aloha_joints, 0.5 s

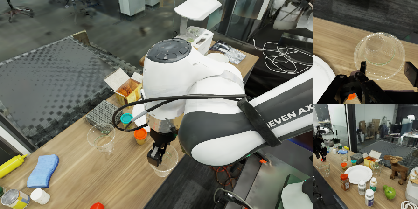R joints 7 -1 19 -140 0 138 10, 431 212 150, 0 -1 -100, -26 97 -1, 58. Camera 285 415 644, 42 -51 -75, -77 -64 0
[0.126, -0.014, 0.332, -2.439, 0.000, 2.410, 0.179, 0.71]

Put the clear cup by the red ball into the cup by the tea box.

[0.122, 0.045, 0.327, -2.462, -0.036, 2.491, 0.193, 0.71]
